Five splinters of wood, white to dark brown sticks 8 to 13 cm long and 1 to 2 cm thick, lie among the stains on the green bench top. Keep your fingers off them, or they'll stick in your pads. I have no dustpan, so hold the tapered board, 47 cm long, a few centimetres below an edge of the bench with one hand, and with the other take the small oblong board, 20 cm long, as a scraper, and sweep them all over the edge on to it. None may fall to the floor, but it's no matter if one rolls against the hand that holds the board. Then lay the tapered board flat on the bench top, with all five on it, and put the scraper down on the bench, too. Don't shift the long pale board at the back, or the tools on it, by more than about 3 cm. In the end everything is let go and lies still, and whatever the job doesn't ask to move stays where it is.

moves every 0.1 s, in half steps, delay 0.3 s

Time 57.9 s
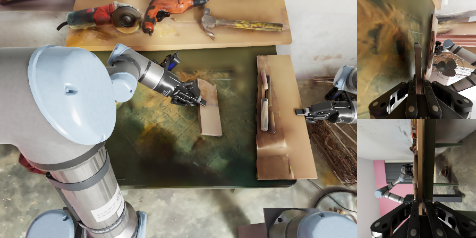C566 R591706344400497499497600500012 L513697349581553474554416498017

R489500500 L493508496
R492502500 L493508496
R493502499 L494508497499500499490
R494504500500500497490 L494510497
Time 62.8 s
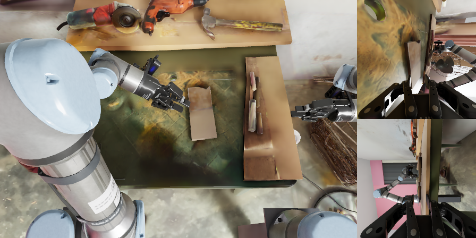C566 R589702344400500499500600500039 L498696347582550473552415499044

R523454500 L486450503
R521454499 L489450503
R520452500 L489450503
R520452500 L489450503
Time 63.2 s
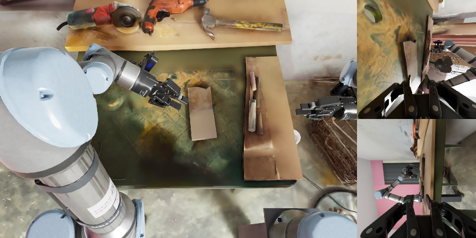C566 R591697344400500499500600500039 L497690347582550473552415499044

R520456500 L489454503
R514466500 L491464503
R511478500 L494476503
R506486500 L496484501
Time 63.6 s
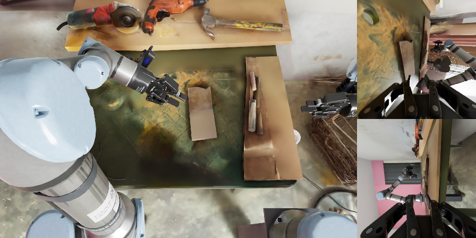C566 R594691344400500499500600500039 L496685347582550473552414499044

R504492501 L497492503
R503496500 L497494503
L497496503
L497496503
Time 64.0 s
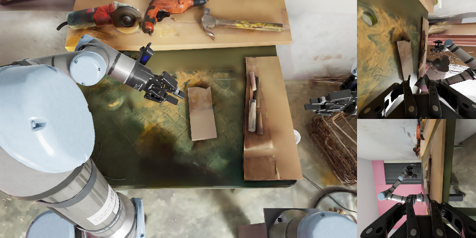C566 R595689344400500499500600500039 L495682347582550473552414499044

hold
hold
hold
hold
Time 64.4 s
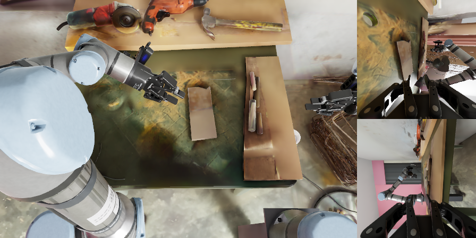C566 R595689344400500500500600500039 L495682348582550474552415499044

hold
hold
hold
hold
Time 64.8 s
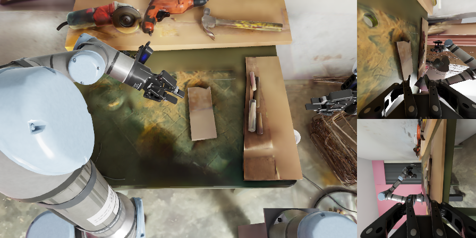C566 R595689344400500500500600500039 L495681348582550474552415498044

hold
hold
hold
hold
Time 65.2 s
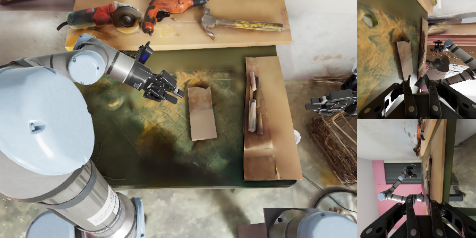C566 R595689344400500500500600500039 L495681348582550474552415498044

hold
hold
hold
hold
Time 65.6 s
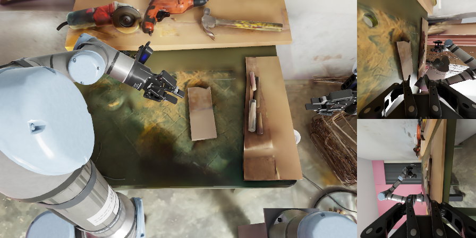C566 R595689344400500500500600500039 L495681348582550474552415498044

done
